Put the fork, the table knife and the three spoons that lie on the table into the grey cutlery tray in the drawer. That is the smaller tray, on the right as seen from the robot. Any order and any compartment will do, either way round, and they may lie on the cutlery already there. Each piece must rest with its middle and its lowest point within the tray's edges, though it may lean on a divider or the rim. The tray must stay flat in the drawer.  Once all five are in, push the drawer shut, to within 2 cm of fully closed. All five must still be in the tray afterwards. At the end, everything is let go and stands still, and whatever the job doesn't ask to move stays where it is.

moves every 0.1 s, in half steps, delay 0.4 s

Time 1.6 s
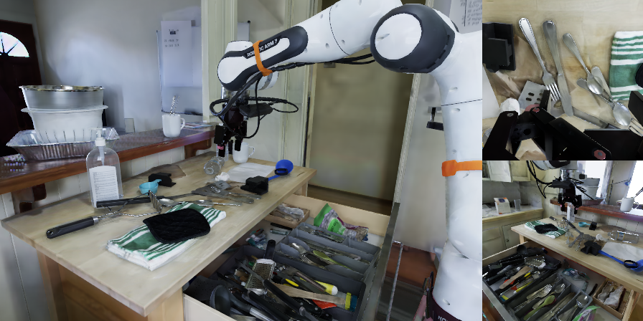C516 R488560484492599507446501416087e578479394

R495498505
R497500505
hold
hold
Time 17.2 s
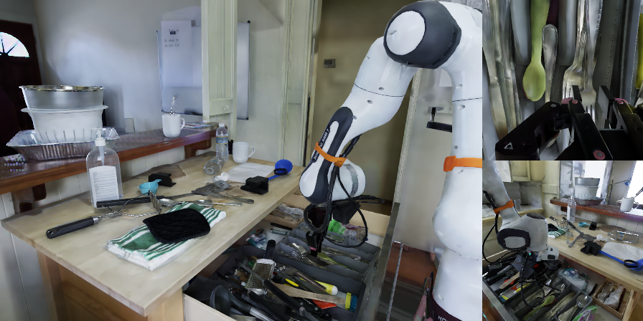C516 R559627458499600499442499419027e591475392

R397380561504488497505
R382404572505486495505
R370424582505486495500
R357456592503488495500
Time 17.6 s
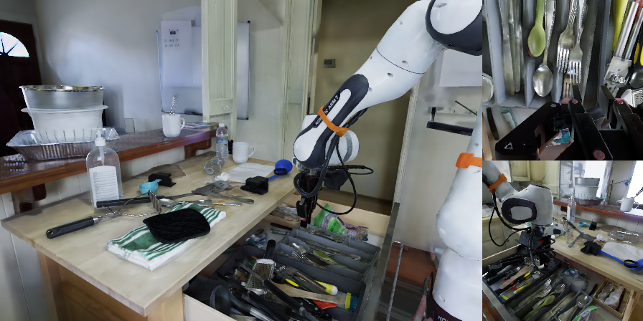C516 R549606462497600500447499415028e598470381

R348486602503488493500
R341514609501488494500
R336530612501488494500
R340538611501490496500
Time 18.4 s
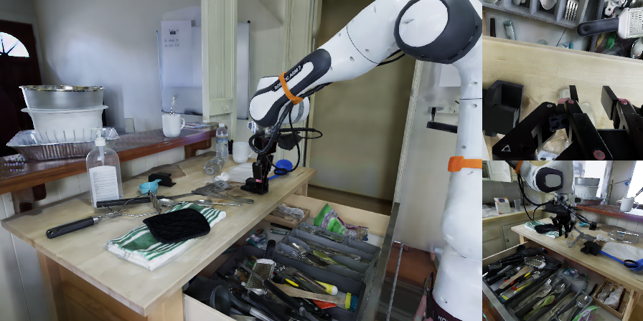C516 R513584481495600504460502408034e586475390

R424558557
R448548541
R464536528
R475526518
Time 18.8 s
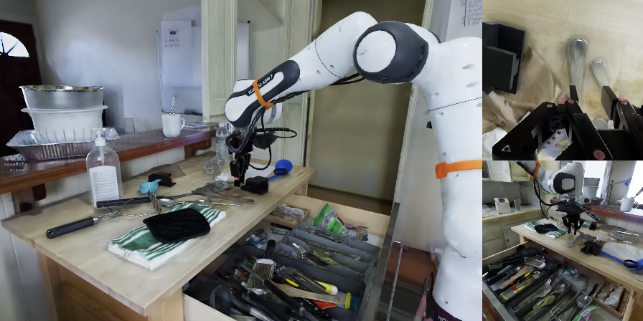C516 R496587492495600504464502407034e574485402

R482522513
R485518510
R491514508
R497508507
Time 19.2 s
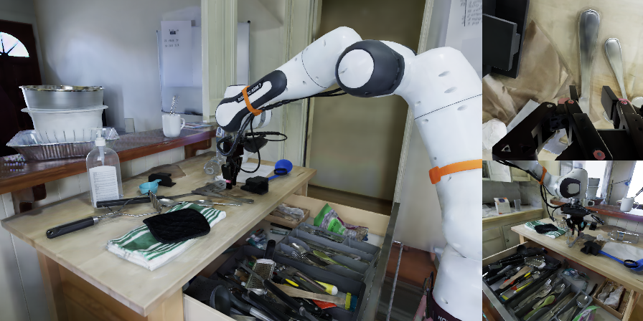C516 R489591497495600504465502406034e568491407

R503502504
R507498503
R508496501
R506496499
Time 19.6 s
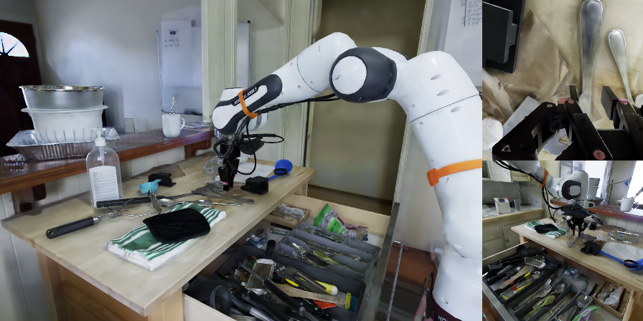C516 R487594497495600503465501406034e567494409

R506498497
R503498495
R503498495
R503498495
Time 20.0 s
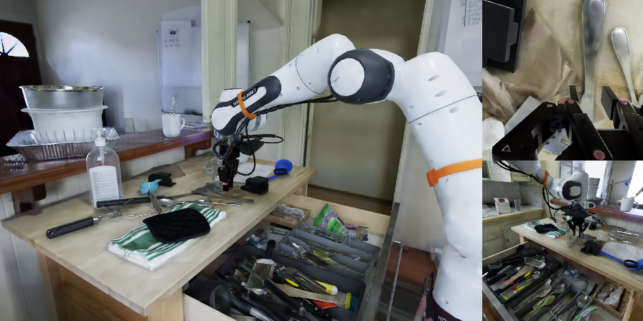C516 R487594498496600504465502407034e566494409

R503498495
R503498495
R507518493498496498500
R510538488495494495500
R512548488495494495500
R509552490495494495500
R503544495495496497500
R500536498
R496528501
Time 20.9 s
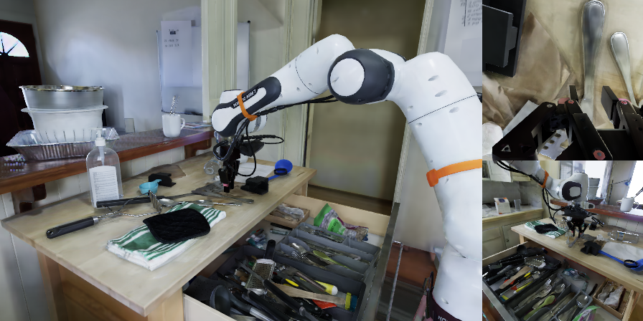C516 R488596497498600503465502406034e566495409

R496522503
R494518503
R495516505
R493516505
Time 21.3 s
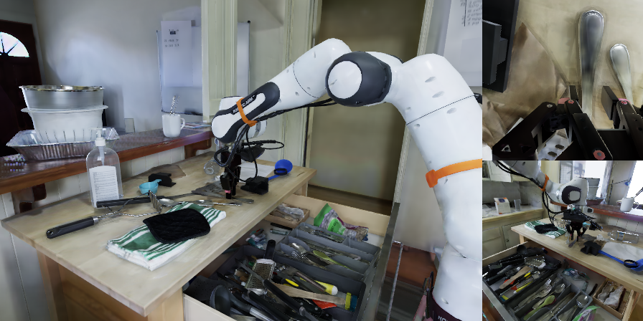C516 R490601495500600501465501406034e565496410

R493516505498496502500
R493516505
R493514505
R493514507500496502465
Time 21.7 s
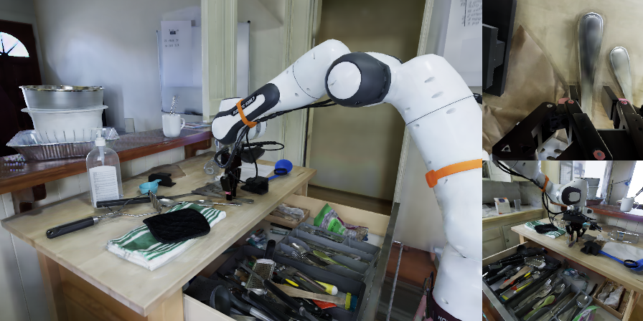C516 R490602495501600500465500406034e565496410

R491512508500496502465
R491508508500496502469
R491508508500498502478
R493508505500498502484
R493508505500500502484
R494508503500500502484
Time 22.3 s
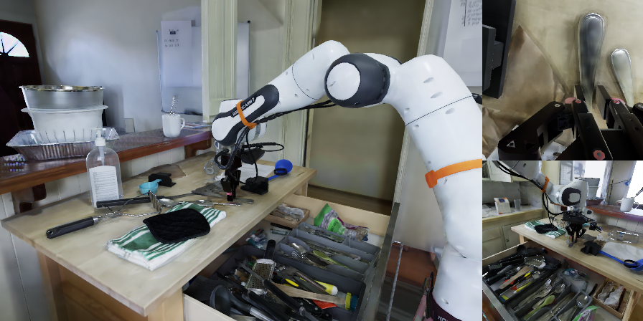C516 R490603495501600500466500406019e565496410

R496508503
R496508501
R498508500
R498508500
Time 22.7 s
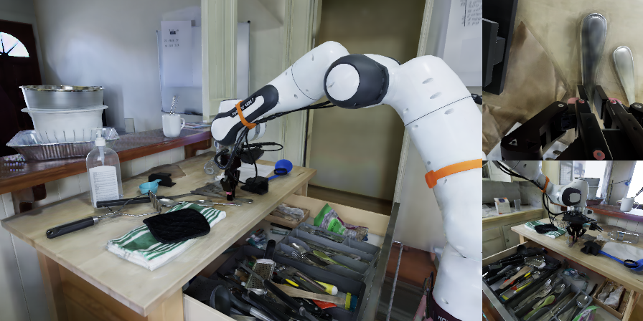C516 R490603496501600500467500406016e565497411

R498500500
R498494500
R498472500
R498452500
R498418500
R501388496
R507398491
R512420486
R515446481
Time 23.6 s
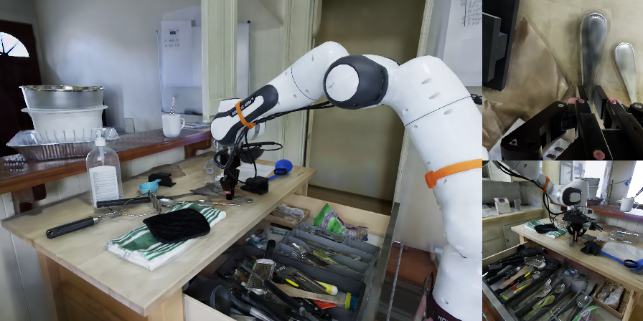C516 R489602497500600501467501405016e565497411

R517464481
R517472481495500497490
R517470481
R514472484
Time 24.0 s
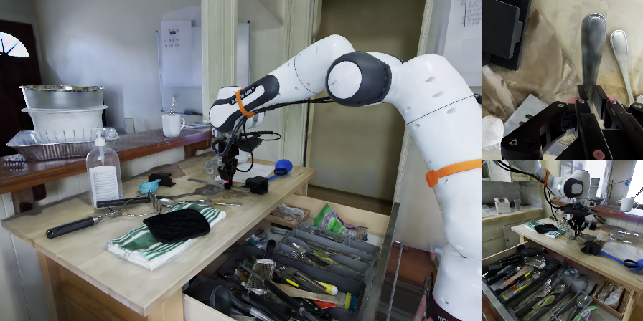C516 R487592498499600502467502405016e565496410

R510476488
R507486491
R505496495
R503506495
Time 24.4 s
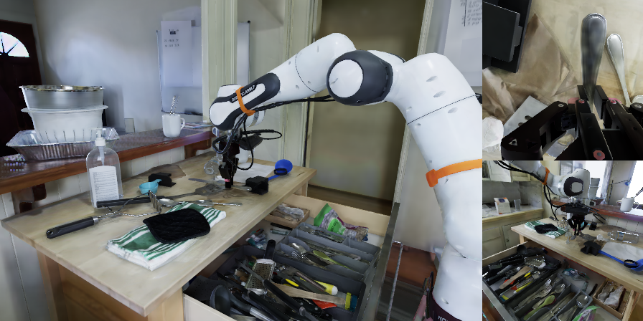C516 R488591497500600501467501406016e566495409

R504508497
R502506500
hold
R499500504
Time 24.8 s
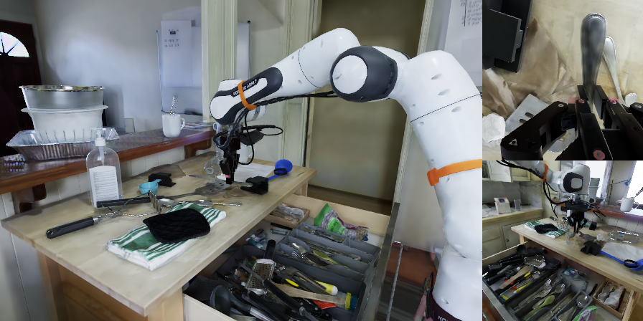C516 R489587496500600500467500406016e567493408

R497498505
R497498505
R497500505
R497500505
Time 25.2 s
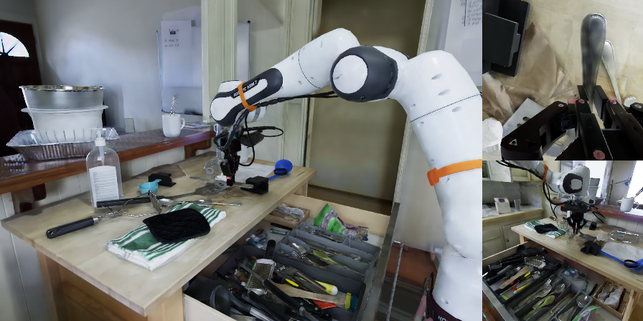C516 R490588495501600499467500405016e567493408

R496500503
R498502502
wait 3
R525500492500504500490
R552496481500506500490
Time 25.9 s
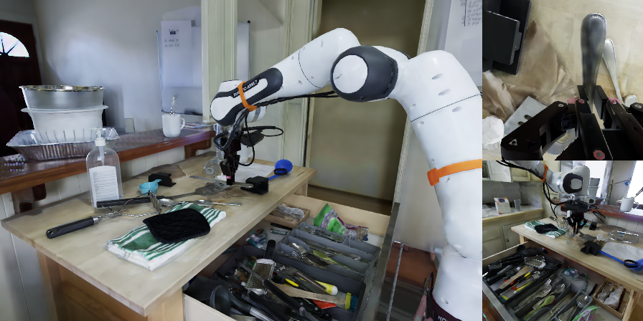C516 R489588496500600500467500405016e567493408

R598492466500512500490
R636484451500516500490
R667480440500518500490
R683476432500520500490
R691478428500520500490
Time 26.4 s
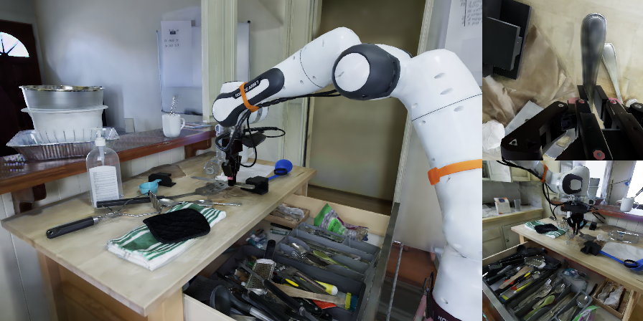C516 R493589495500600500466500406016e570490406

R691482430500520502490
R691486439500518502490
R688488447500516502490
R685496456502516502490
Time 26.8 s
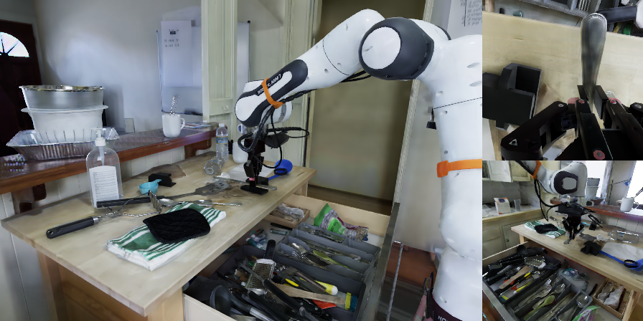C516 R514587490501600500459500409016e580481399

R682502462502514502490
R677522465502514502490
R671538468502514502490
R652572473502512502490
